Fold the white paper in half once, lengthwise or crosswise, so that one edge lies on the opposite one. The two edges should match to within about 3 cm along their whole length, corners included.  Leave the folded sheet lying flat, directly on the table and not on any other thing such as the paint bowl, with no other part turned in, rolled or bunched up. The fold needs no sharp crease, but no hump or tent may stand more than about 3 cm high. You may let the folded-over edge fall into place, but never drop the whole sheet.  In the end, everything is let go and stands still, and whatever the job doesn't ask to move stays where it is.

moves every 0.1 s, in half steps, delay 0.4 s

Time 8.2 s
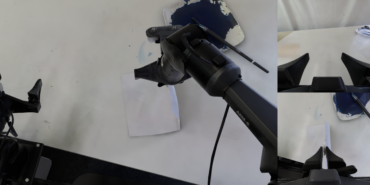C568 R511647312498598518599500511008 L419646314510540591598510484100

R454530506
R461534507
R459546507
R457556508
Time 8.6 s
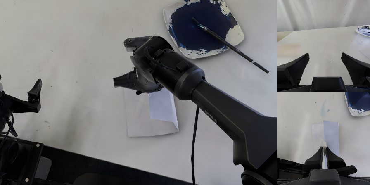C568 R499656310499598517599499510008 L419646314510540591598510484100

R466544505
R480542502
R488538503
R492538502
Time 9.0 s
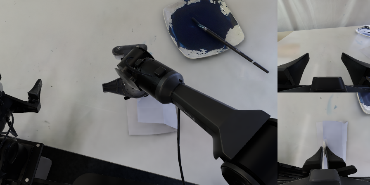C568 R493664310499598518600500510008 L419646314510540591598510484100

R494534501
R494528501
R497522503
R497518503
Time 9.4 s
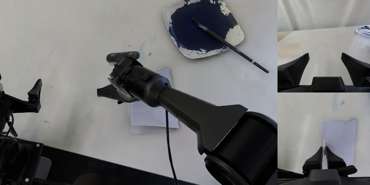C568 R490671310498598519600500510008 L419646314510540591598510484100

R496516501
R496516501
R496516501
R498512502
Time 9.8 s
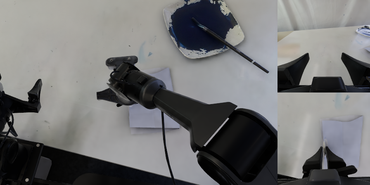C568 R489675310498598519600500509008 L419646314510540591598510484100

R500506502
hold
hold
hold
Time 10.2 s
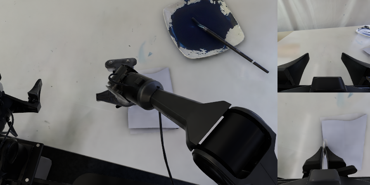C568 R488678310498598519600500509008 L419646314510540591598510484100

hold
hold
hold
R500500500500500498533
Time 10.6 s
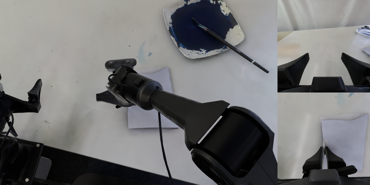C568 R488678310498598519600500509008 L419646314510540591598510484100

R500500500500500498533
R502500500500500500523
R500498500500500500505
hold
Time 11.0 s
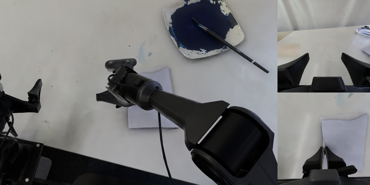C568 R488678310499598520600499509017 L419646314510540591598510484100

hold
hold
R500494500
R500490500
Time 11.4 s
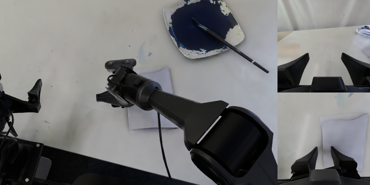C568 R488678310499598520600499509040 L419646314510540591598510484100

R500450500
R498410502
R497374503
R496358501
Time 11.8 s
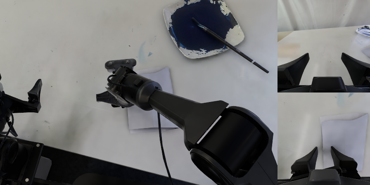C568 R488678310499598520600499509040 L419646314510540591598510484100

R497400497
R501448494
R501482494
R497490497
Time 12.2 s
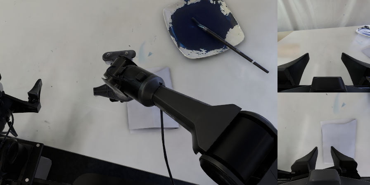C568 R488663311500598520600499509040 L419646314510540591598510484100

R496490499
R496490499
R496490501
R498492500
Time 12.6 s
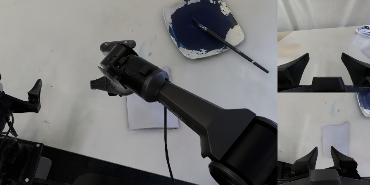C568 R488657311500598520600498509040 L419646314510540591598510484100

R498494500
hold
hold
hold
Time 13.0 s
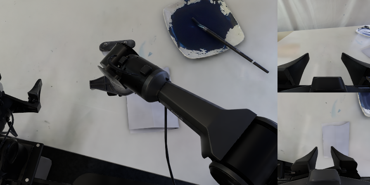C568 R488656310499598520600499509040 L419646314510540591598510484100

hold
hold
hold
hold
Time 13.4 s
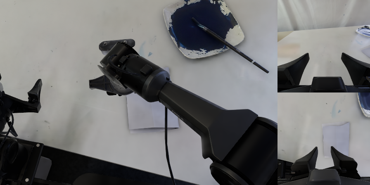C568 R488656311499598520600499509040 L419646314510540591598510484100

hold
hold
hold
hold
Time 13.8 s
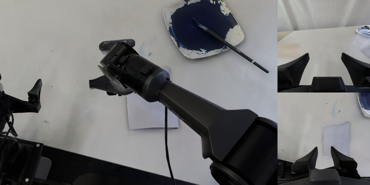C568 R488656310499598520600499509040 L419646314510540591598510484100

hold
hold
hold
hold
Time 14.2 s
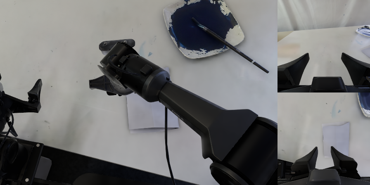C568 R488656310499598520600499509040 L419646314510540591598510484100

done
